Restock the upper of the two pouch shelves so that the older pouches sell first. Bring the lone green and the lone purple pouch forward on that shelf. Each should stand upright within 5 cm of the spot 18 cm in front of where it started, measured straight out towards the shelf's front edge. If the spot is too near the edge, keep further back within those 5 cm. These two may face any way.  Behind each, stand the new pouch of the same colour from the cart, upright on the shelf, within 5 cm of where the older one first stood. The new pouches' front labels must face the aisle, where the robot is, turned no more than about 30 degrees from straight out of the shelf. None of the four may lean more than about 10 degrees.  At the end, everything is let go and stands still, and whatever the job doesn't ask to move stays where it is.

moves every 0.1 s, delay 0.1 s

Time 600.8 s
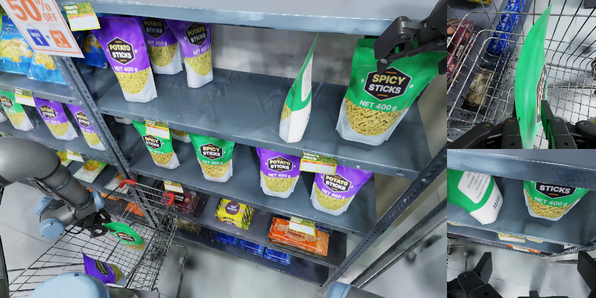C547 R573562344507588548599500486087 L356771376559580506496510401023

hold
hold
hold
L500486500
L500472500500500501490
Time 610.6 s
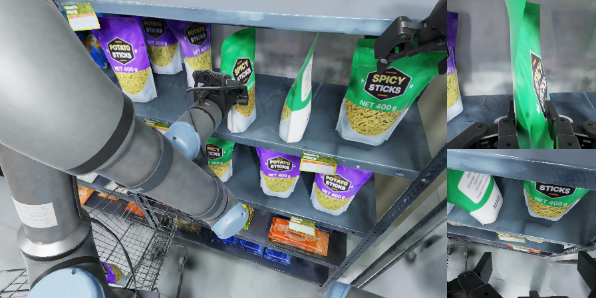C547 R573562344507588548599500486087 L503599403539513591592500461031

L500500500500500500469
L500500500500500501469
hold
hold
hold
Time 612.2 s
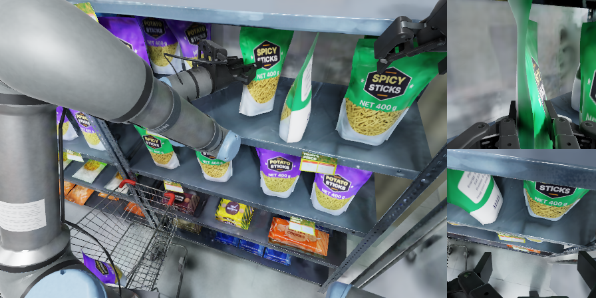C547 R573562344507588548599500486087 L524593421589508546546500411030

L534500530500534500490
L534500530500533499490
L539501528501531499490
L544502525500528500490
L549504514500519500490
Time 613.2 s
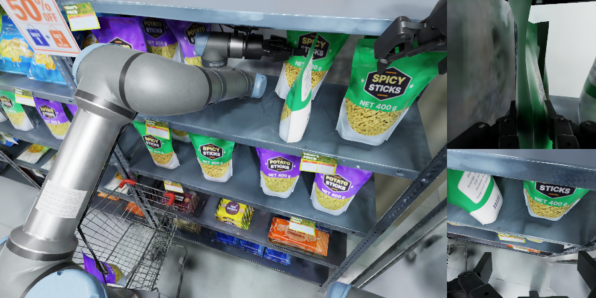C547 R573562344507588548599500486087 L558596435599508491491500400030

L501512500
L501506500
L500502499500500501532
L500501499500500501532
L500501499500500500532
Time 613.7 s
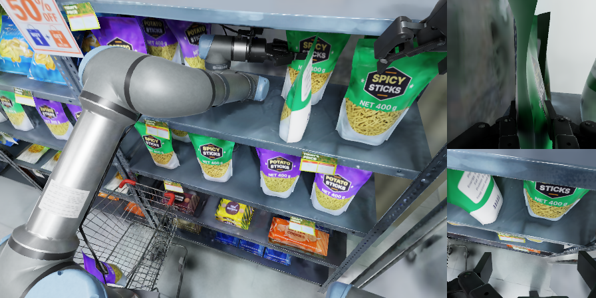C547 R573562344507588548599500486087 L558599435599510491491500400038

L501498500500501500523
L500500500500501500511
hold
hold
hold
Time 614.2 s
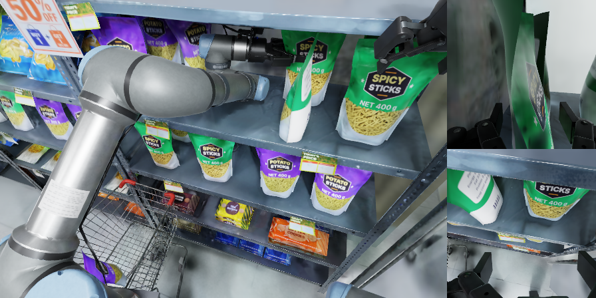C547 R573562344507588548599500486087 L558598434599509490490501400061

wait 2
L486500501
L473500501
L452499499500497500500
L441497496500493500500
L444497486500482502500
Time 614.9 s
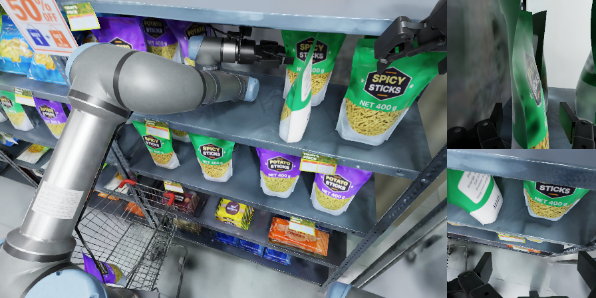C547 R573562344507588548599500486087 L544600434599510494494500400061

L454497477499473503500
L456496475499468503526
L449496481500468503526
L438496492500471502525
L432496499500473501512
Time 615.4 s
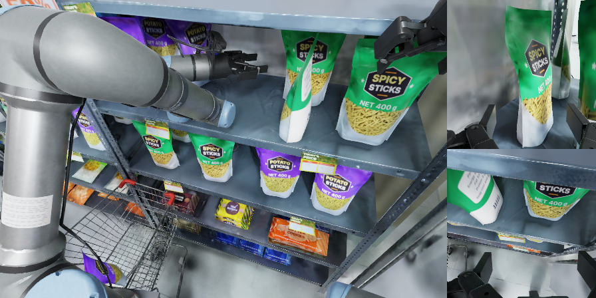C547 R573562344507588548599500486087 L517599426589515542543499410087

L427496506500475499500
L427496506501475500500
L427496506501475500500
L426496506501475500500
L426496506500475499500
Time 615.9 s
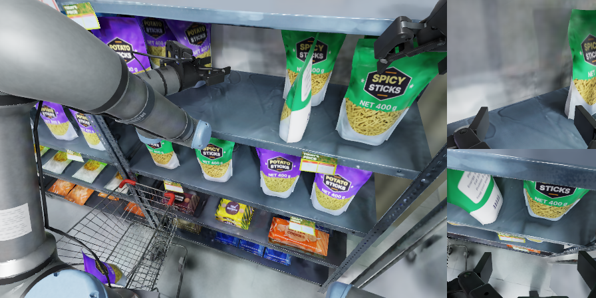C547 R573562344507588548599500486087 L487599429569515571572500431087

L426496506500476499500
L427496505500476500500
L428497506501476500500
L443497504501481500500
L457497503500486500500
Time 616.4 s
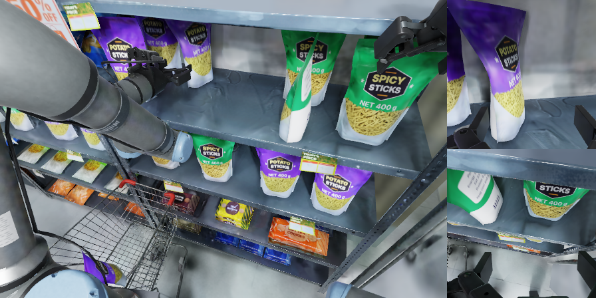C547 R573562344507588548599500486087 L454599432538514591592500462087

L479497501500493500500
L491498501
hold
hold
hold
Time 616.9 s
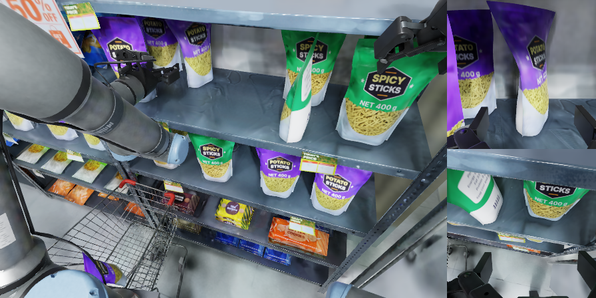C547 R573562344507588548599500486087 L449598432532514594595500467087

hold
L506500512
L510500524
L518502544
L521503554500501500500
L524504560
L523504559
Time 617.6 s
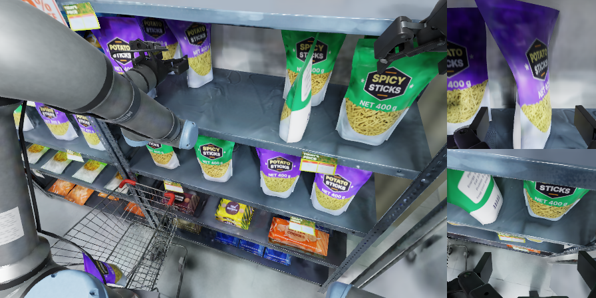C547 R573562344507588548599500486087 L458599453533514593594500467087

L520503551
L517502544
L514501537
L513500536
L517500521
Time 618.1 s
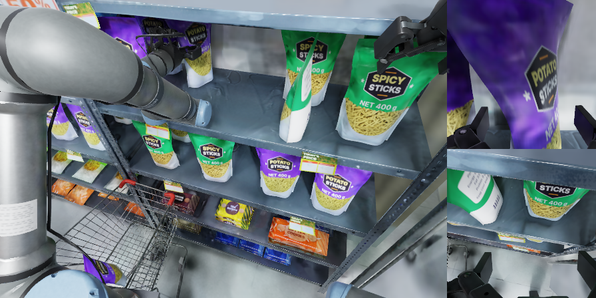C547 R573562344507588548599500486087 L465599472533514593594500467087

L522500507
L524501494500500500460
L522500491500500500460
L513500493500500500460
L505498496501500500460
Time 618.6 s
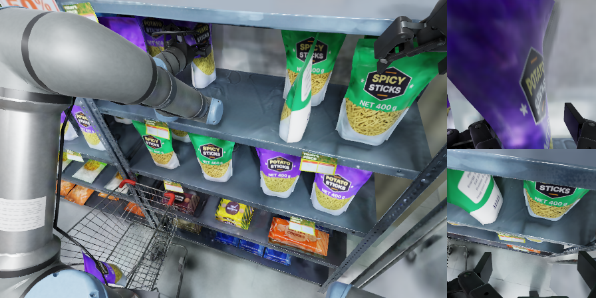C547 R573562344507588548599500486087 L474600471533514593594500466051

L500498500501500500460
L500499500500500500460
L500500500500500500461
L500500500500500500464
L500500500500500500464
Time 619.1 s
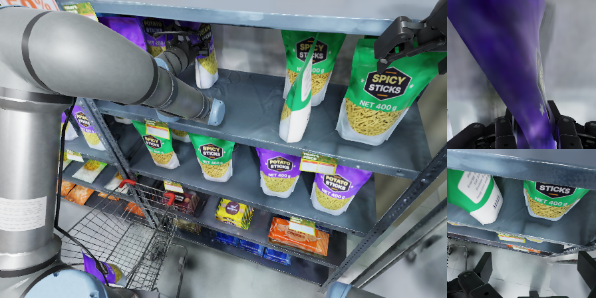C547 R573562344507588548599500486087 L474600471533514593594500467036

L500500500500500500464
L496491492502500499490
L493483485505499498490
L483483466505492498490
L474489454503485499490
L467494441501479500490
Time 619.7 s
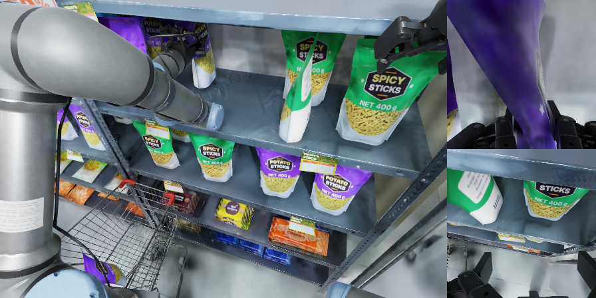C547 R573562344507588548599500486087 L468596461525510596597500475036

L465493440501478500490
L466495439501478500490
L466496440500479500490
L473497451500483500490
L479498461500487499490
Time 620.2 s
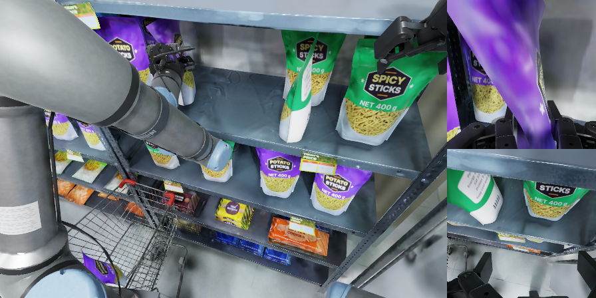C547 R573562344507588548599500486087 L452595433490510599600501510036

L490504475498493499490
L496510481497496499490
L500508491
L500503496
L500499500500500500534
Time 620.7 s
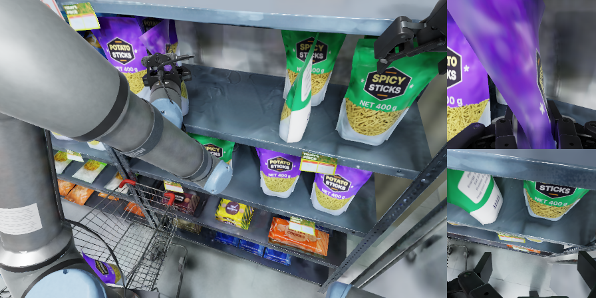C547 R573562344507588548599500486087 L451598427485512598599500515036

L500499500500500500534
L500499500500500500534
L500498500500500500526
L500499500500500500514
hold
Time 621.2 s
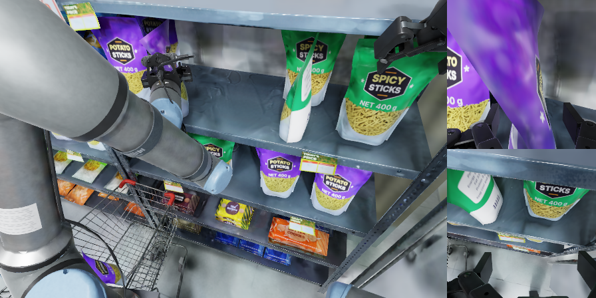C547 R573562344507588548599500486087 L451597427485513598599501515070

hold
hold
L502499486
L504499472
L504499450498502500500
L503500439495504500500
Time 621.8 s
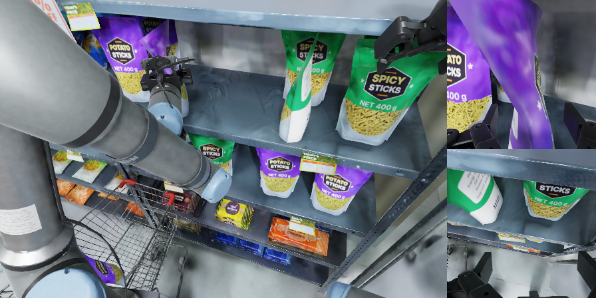C547 R573562344507588548599500486087 L452597418486513598599501515070

L492505443486510502500
L481510455479515504500
L471514465474518505500
L471515467473519504500
L470516469473519505500
